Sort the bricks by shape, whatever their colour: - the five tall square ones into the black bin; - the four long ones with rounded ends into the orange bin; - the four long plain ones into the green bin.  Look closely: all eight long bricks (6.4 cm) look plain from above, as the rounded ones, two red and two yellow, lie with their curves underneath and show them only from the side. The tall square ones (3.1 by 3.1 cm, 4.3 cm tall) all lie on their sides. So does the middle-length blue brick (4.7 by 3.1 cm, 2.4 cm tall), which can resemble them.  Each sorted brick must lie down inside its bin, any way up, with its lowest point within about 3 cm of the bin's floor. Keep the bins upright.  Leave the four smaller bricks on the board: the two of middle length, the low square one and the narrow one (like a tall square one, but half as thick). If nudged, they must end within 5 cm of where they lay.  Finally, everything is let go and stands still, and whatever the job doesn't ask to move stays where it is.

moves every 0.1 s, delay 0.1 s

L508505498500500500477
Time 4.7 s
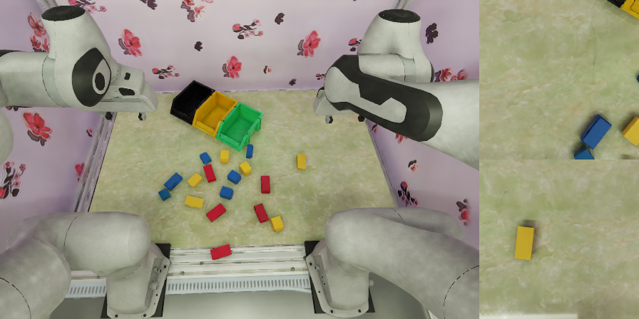C559 R576636364503600498600497506078e578551250 L423634364497600503600503500079e425551247

L517509497500500500478
L529516494500500500494
L538522492500499500508
L543527490
L544529489
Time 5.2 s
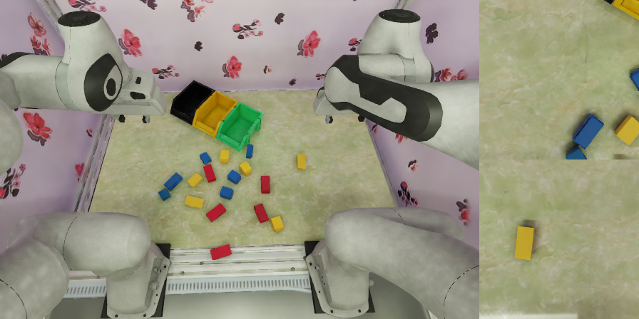C559 R576636364503600498600497506078e578551250 L430636363496600503600504499054e425551247

L544529489
L543529490
L543530491499499498500
L543531492498499498500
L543531492498498498500
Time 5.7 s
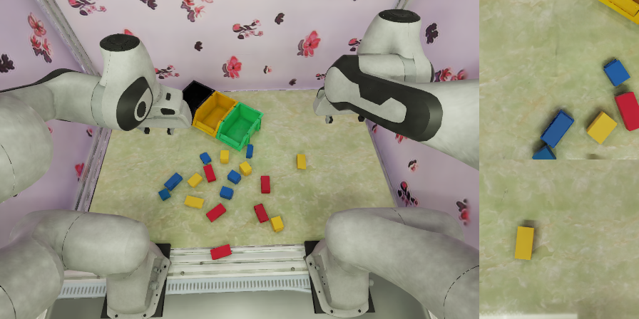C559 R576636364503600498600497506078e578551250 L446644359496600504600504499054e425550248

L543532492498498498500
L544532492498498498500
L544532492498498498500
L544532491498498498500
L543532491497498498500
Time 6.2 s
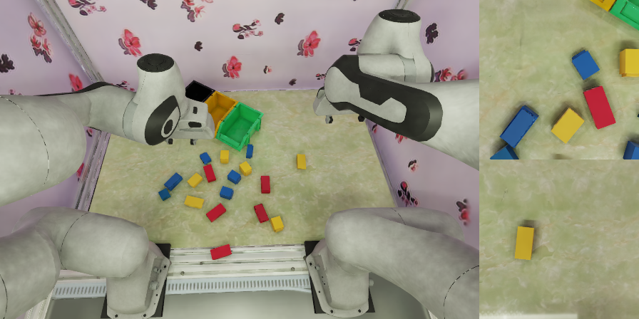C559 R576636364503600498600497506078e578551250 L461653356497600504600503500054e426548255

L543532491497499498500
L544531491497499498500
L545531492497498498500
L547531493497498498500
L547531493497498498500
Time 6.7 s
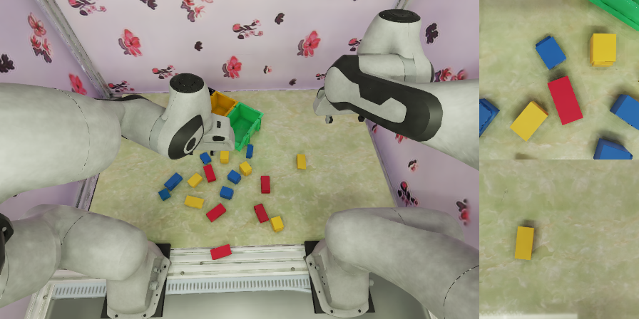C559 R576636364503600498600497506078e578551250 L475662352497600504600503500054e429545265

L548531493497498498500
L547532493496498498500
L546532493497499499500
L545533493497499499500
L545533494
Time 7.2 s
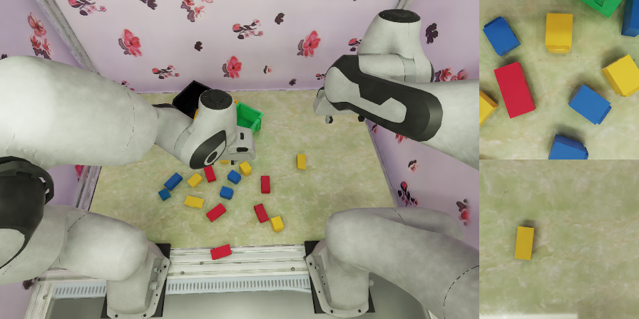C559 R576636364503600498600497506078e578551250 L490671349498600503600502501054e435545278

L544534494497500499500
L544534495497500499500
L543535495497499499500
L541534495497499499500
L533528495497499499500
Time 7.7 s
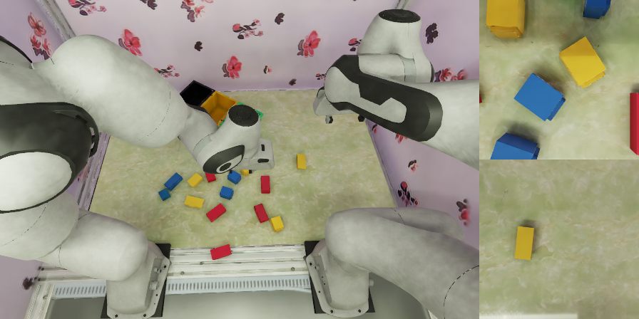C559 R576636364503600498600497506078e578551250 L505681346498600504600502501054e441547295

L528526496497500499500
L523523498
L520521499
L518519499
L516518499
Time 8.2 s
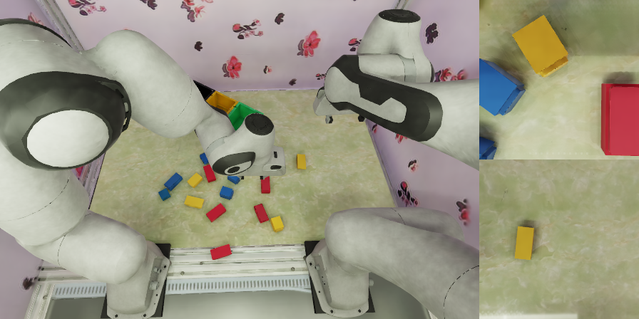C559 R576636364503600498600497506078e578551250 L513687344498600502600502501054e446551306

L511514500
L509514500
L508514500
L508515500
L509516500
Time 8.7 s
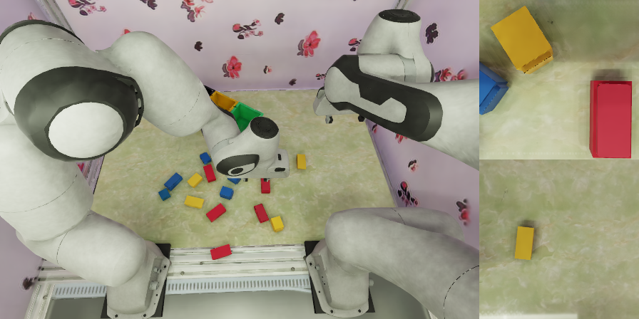C559 R576636364503600498600497506078e578551250 L516690344498600501600502501054e448553310

L508516500
L507514500
L505511500
L504509501
L504508501
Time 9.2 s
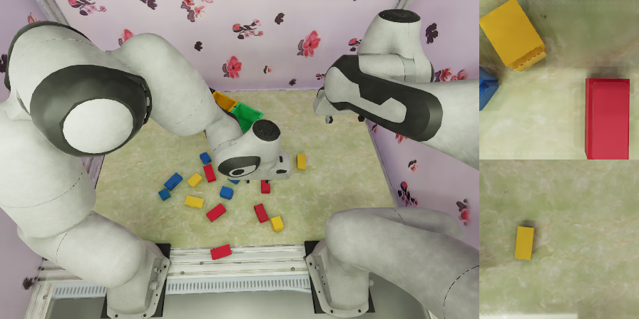C559 R576636364503600498600497506078e578551250 L518692344498600501600502501054e450555312

L504507501
L503507500
L503506500
L502503500
hold
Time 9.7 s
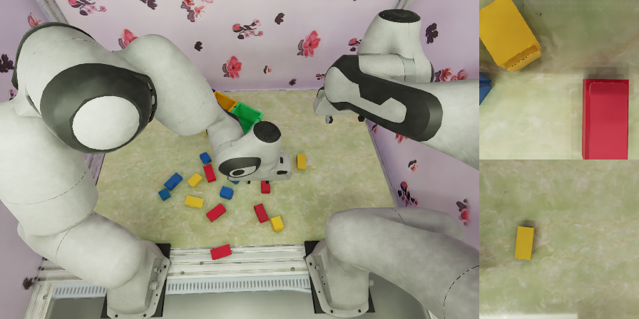C559 R576636364503600498600497506078e578551250 L518694344499600501600501501054e451556314

hold
L499498500
L499498500
L499498500
L499498500
L499498500
L499498500
L499498500
L499498500
L499498500
L499498500
L499498500
L499498500
L498498500
L498499500
L498499499
L498500499
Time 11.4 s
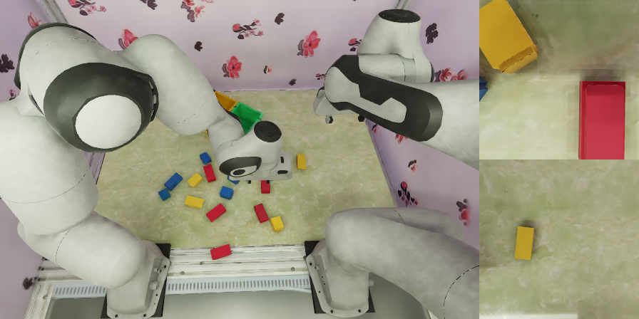C559 R576636364503600498600497506078e578551250 L519694344499600501600501501054e451556314

L498500499
L498500499
L503503502
L509506506
L515511509
L521516513
L523523513
L522529512497500500500
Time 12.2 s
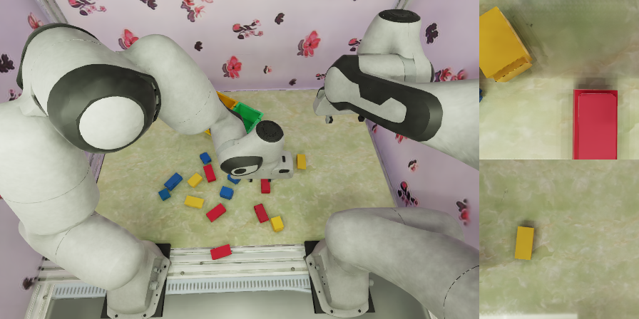C559 R576636364503600498600497506078e578551250 L521694346499600503600501501054e452557315

L518535509497500500500
L515538508497500500500
L513531506
L512523504
L511516504
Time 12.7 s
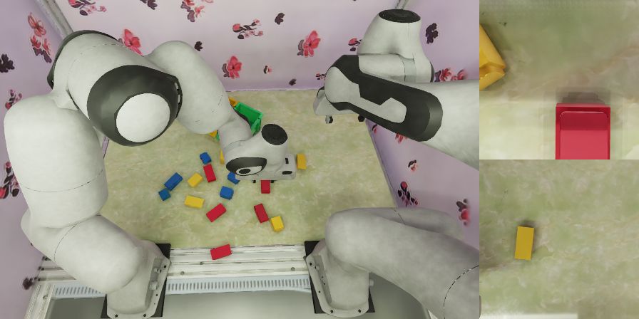C559 R576636364503600498600497506078e578551250 L524702348498600501600502501054e457563321

L509511504
L507509503
L505507502
L502511501
L501515500
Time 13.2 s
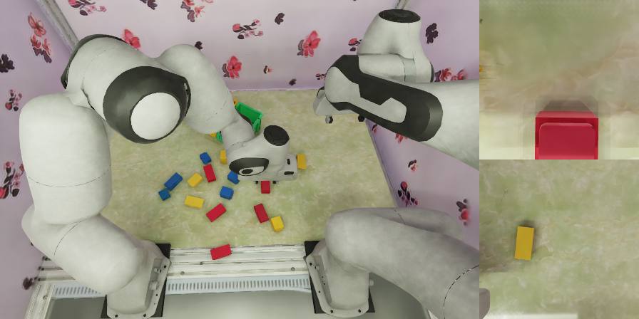C559 R576636364503600498600497506078e578551250 L526705349499600501600501501054e459566324

L500516500
L500515499
L500509499
L500504500
L500499500500500500460
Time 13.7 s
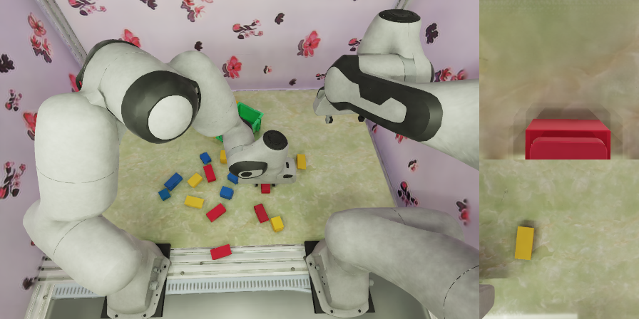C559 R576636364503600498600497506078e578551250 L526711349499600500600501501054e462569326

L500497501500500500460
L500496500500500500473
L499496500500500500483
L499497500500500500483
L499497499500500500483
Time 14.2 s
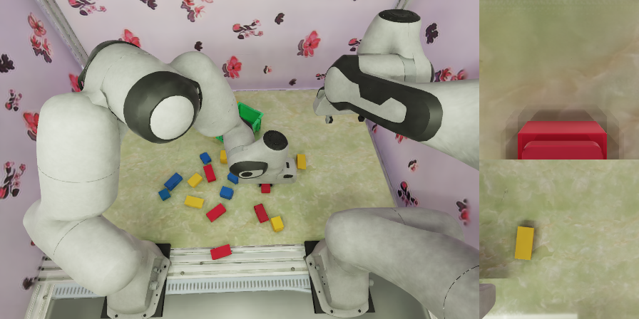C559 R576636364503600498600497506078e578551250 L527711349499600500600501501031e462569326

L496492498
L494487496
L491480494
L488474493
L488465493
L488458494
L493455498
L498455501
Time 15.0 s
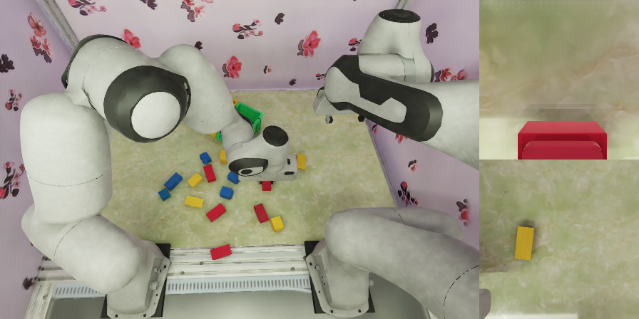C559 R576636364503600498600497506078e578551250 L527703349501600501600499501031e458565323

L497467499
L495480497
L493491495
L492496493497501501490
L491498493497501501490
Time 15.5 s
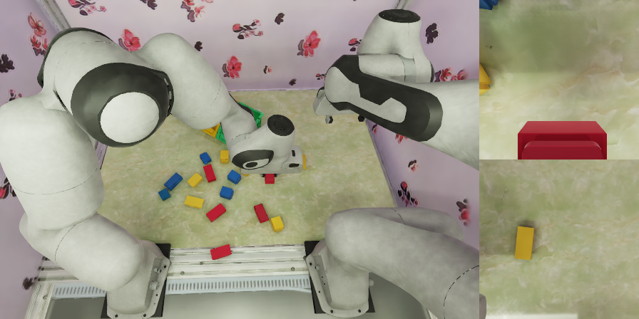C559 R576636364503600498600497506078e578551250 L528694350500600503600500501031e454560319

L492497494497501501490
L493497495
L495496497
L497495498
L498496499
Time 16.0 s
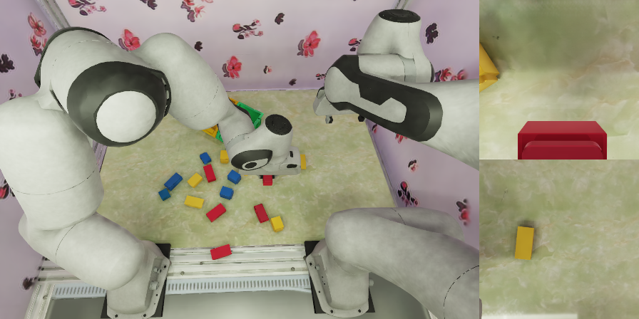C559 R576636364503600498600497506078e578551250 L526694349500600500600500500031e454559318

L500498500
hold
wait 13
L500498502500498500490
L500494503
L499491507501496500490
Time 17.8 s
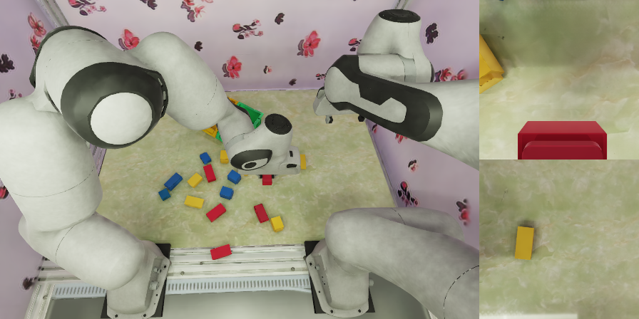C559 R576636364503600498600497506078e578551250 L526693349499600500600501501031e453559317

L497488512501495500490
L493484524502491499490
L489482534503488499490
L485482542504485499490
L483483545504483499490
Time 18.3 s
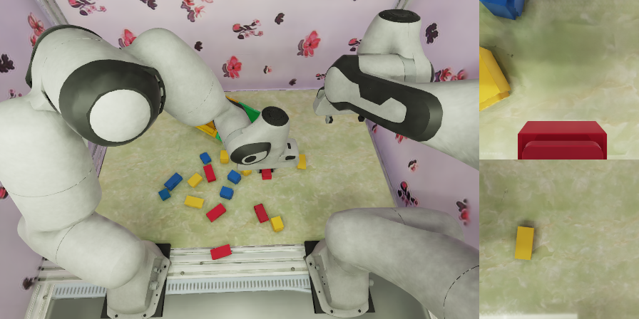C559 R576636364503600498600497506078e578551250 L525691355501600500600499510031e452558318

L483485545504482499490
L484486544504481499490
L485487543504480499490
L486487543503479498490
L487486543503479497490
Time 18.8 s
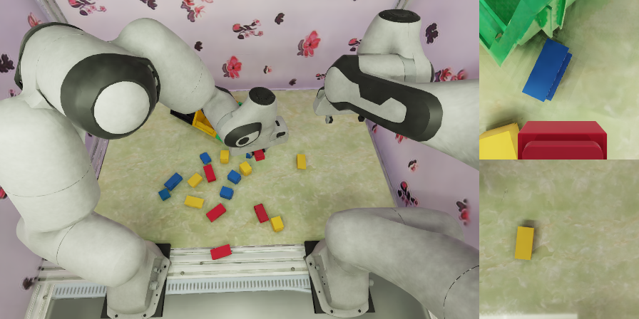C559 R576636364503600498600497506078e578551250 L518688374503600505594496533031e449558320

L488486543503479497490
L488487544503479497490
L489489544502479497490
L489492545502479497490
L489496546502479496490
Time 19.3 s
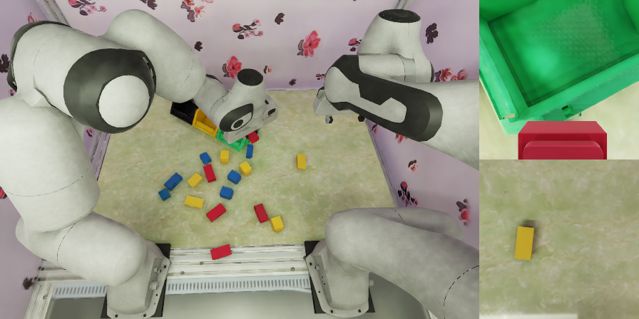C559 R576636364503600498600497506078e578551250 L512684388505600508584492554031e447559322

L490500546501480496490
L490502547501480496490
L492506547501481496490
L493510546501481496490
L496516539501484496490
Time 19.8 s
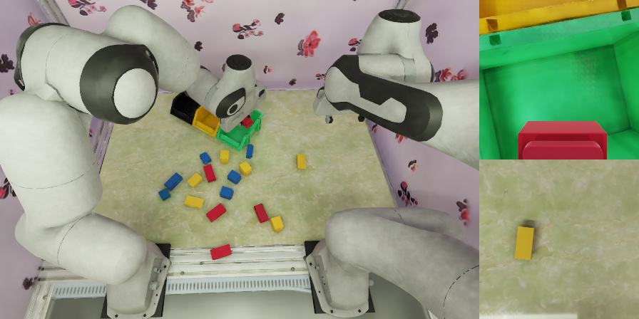C559 R576636364503600498600497506078e578551250 L506684404506599511568488572031e446562327

L499520533502486496490
L503527525502488496490
L506531519502489496490
L507524514502491497490
L508522511502494498490
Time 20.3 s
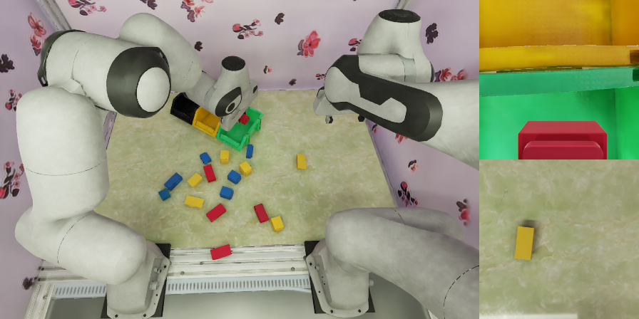C559 R576636364503600498600497506078e578551250 L504693413507599512556486581031e448569334

L509518510503496499490
L509515510503497499490
L508512509503498499490
L507510509503498499490
L506509509503498499490
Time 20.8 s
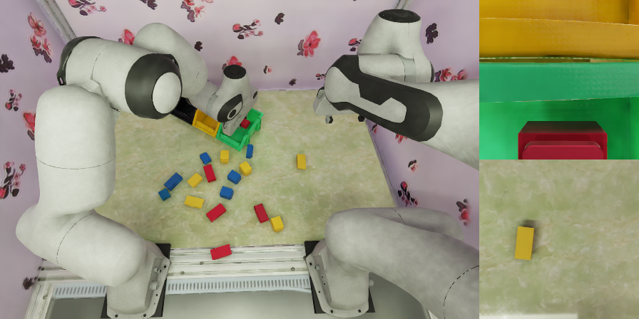C559 R576636364503600498600497506078e578551250 L505701414508599512554486583031e451574338

L506508509503498499490
L506507508503498499490
L507506508503499499490
L507506508503499499490
L506504508503499499490
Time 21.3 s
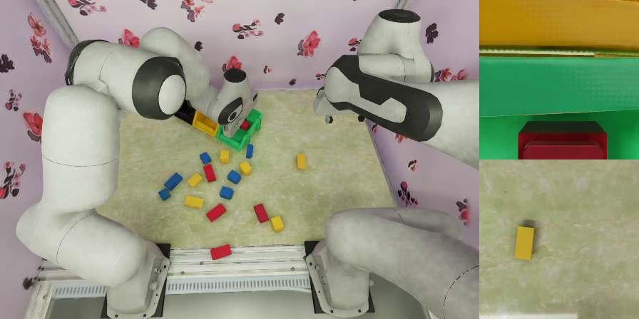C559 R576636364503600498600497506078e578551250 L505705415508599512554486583031e452577340

L505501508503499499490
L505499507503499499490
L505498507503499499490
L505497507503499499490
L505497507503499499490
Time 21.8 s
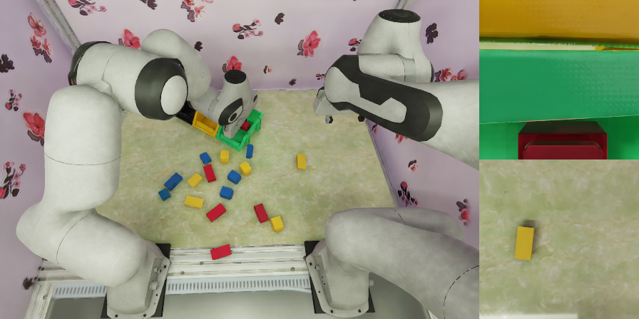C559 R576636364503600498600497506078e578551250 L505705415508599512554485583031e452578340

L504498505502499500514
L503499503502499500508
L502500501501499500506
hold
hold
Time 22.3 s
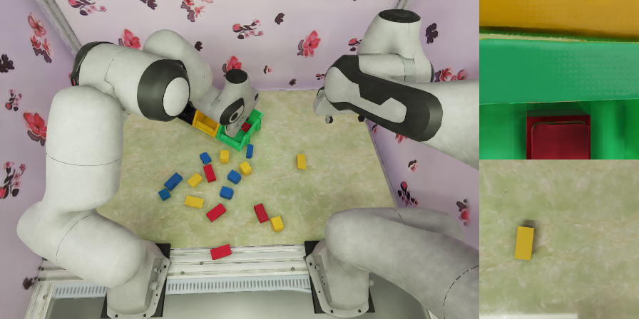C559 R576636364503600498600497506078e578551250 L507705416509599514552483584037e453578340

hold
hold
hold
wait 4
L498490499
L497481498
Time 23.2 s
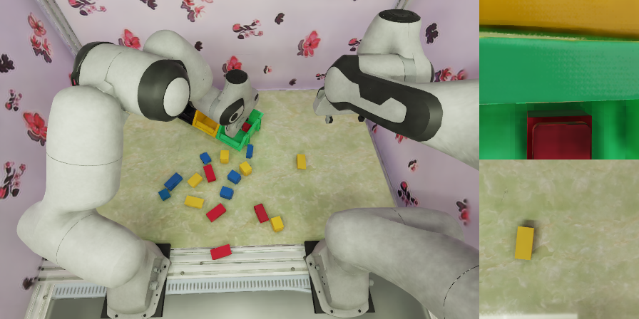C559 R576636364503600498600497506078e578551250 L507705416509599514552483584036e453578340

L496464495500501500500
L495448492499502501500
L494445485498503502500
L493449477497504502500
L495460468497506502520
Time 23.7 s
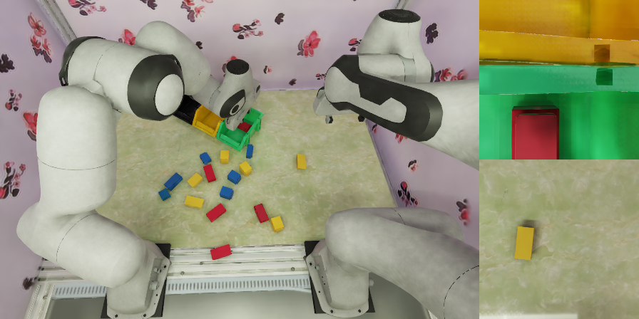C559 R576636364503600498600497506078e578551250 L508692418508598516553482583036e451572336

L497470461496507502520
L501480453496508502510
L504485447496508502500
L506490443496509503500
L507491442496510503500
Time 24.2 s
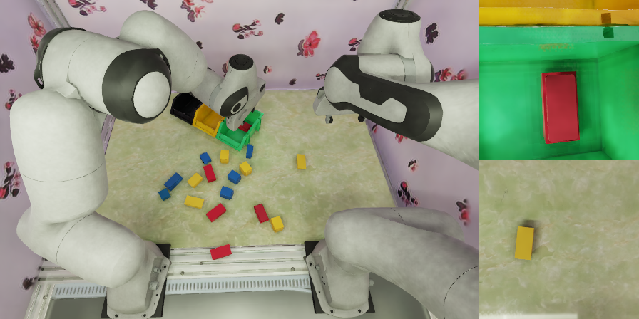C559 R576636364503600498600497506078e578551250 L510686408508599514558484580057e450565329

L507492442497510504500
L506493444498510504500
L506493444498510504500
L506493445498509503500
L506494445498509503500
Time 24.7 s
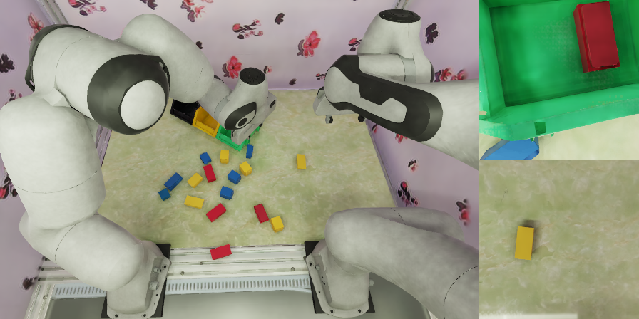C559 R576636364503600498600497506078e578551250 L517686390506599511568488573057e451561322

L505494446498508503500
L505494446498508503500
L505494447498509503500
L505494447499509503500
L504494447499509503500
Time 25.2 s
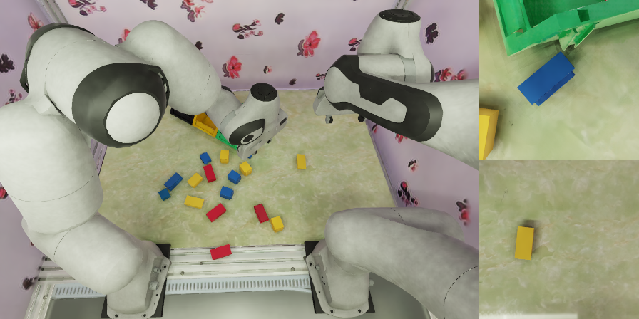C559 R576636364503600498600497506078e578551250 L523686373505600507576491565057e453558317

L504495447499509503500
L504495448499509503500
L504495448499508503500
L504495449498508503500
L503495449498508503500
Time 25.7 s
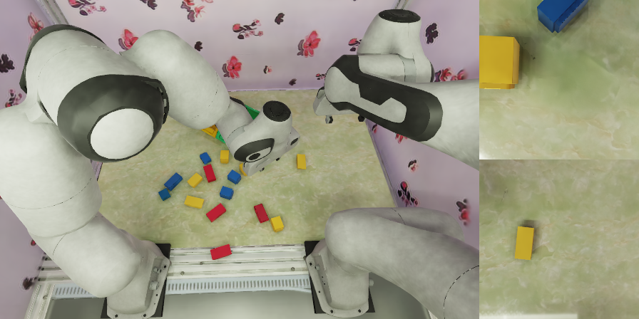C559 R576636364503600498600497506078e578551250 L529687356504600505583494556057e455556311

L503495450498508503500
L502495450499508504500
L502495450499508504500
L502495450499508504500
L501495451499508504500
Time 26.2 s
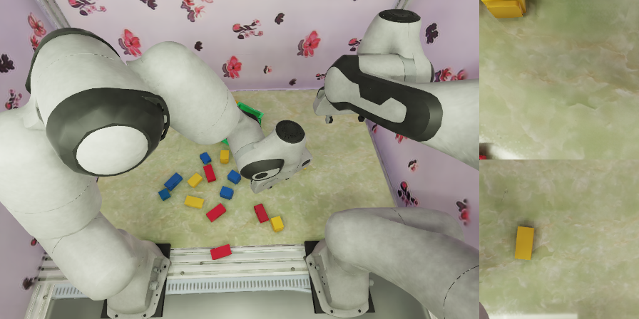C559 R576636364503600498600497506078e578551250 L536687337503600502589496546057e457556307

L496494465499505504500
L495496469499505504500
L494498473500504504500
L494500474500504503500
L494504475500503503500
